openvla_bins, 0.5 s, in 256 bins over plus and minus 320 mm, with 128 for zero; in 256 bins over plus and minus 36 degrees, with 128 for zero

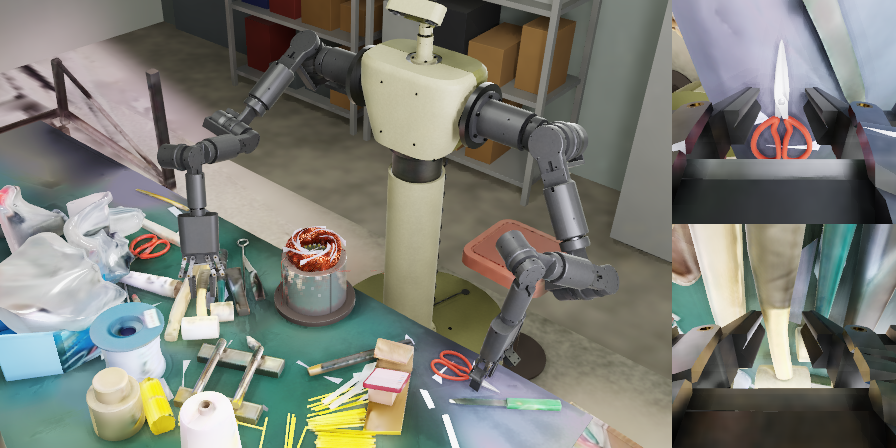R -333 170 1905, 2 97 25, 100 -5 8, 35. L 328 343 1701, -15 74 66, -64 44 -63, 42. Camera 1265, 0 -83 -56

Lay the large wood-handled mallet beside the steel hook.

129 119 124 128 128 128 0 128 122 125 128 128 128 140
